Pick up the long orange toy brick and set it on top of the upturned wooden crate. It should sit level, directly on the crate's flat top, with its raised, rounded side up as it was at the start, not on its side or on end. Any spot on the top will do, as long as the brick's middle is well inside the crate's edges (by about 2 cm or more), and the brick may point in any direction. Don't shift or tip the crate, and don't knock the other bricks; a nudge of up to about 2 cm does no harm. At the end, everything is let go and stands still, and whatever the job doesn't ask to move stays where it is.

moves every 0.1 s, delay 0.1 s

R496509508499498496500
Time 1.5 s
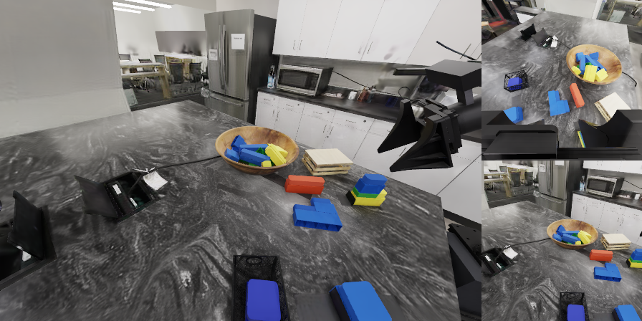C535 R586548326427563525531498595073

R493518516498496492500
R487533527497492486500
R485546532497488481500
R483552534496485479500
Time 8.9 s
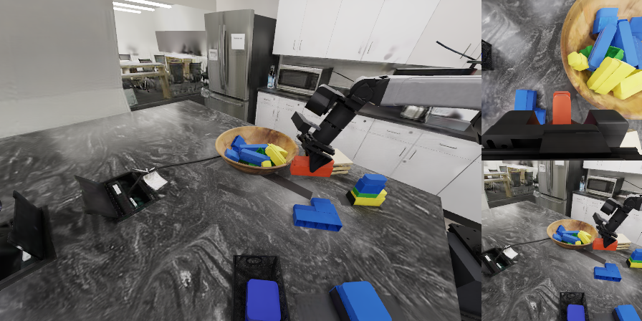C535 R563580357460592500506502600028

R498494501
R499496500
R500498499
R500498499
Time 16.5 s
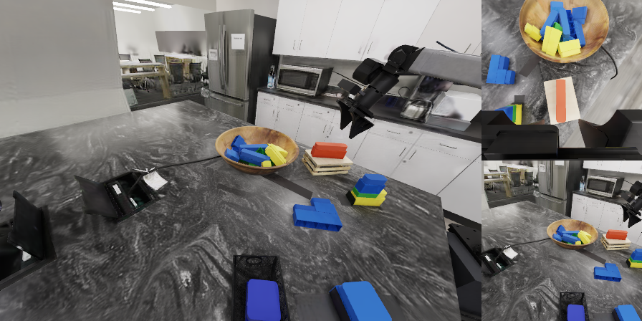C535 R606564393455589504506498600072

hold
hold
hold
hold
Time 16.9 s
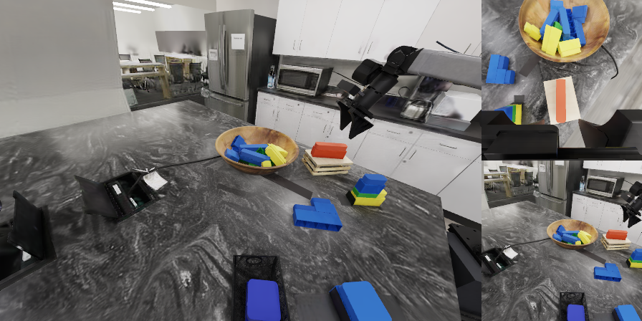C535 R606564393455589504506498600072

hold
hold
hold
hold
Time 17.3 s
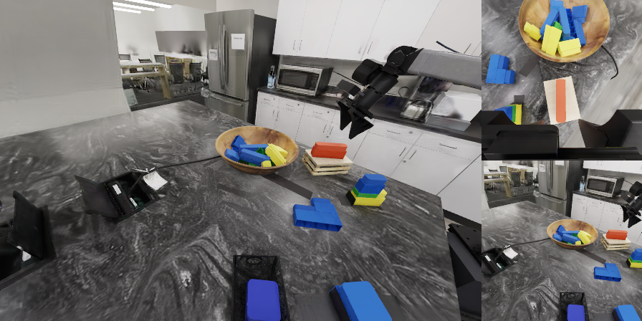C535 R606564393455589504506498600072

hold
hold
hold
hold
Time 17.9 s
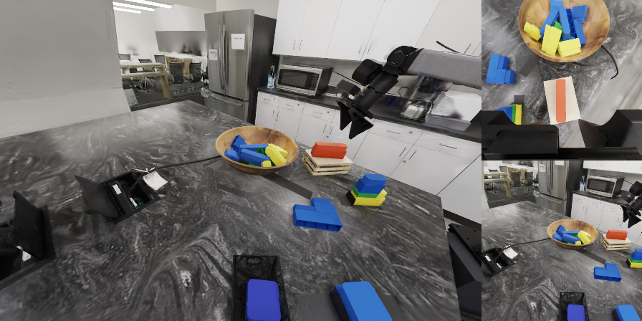C535 R606564393455589504506498600072

done
